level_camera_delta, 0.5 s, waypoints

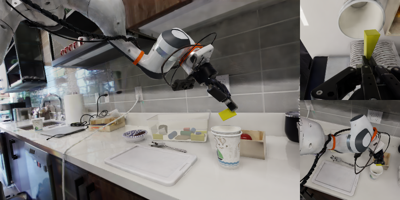R 257 72 479, 42 84 -36, 64 1 76, 5. Camera 268, -1 5 100, 99 11 0

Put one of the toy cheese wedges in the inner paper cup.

R490527501496497495495
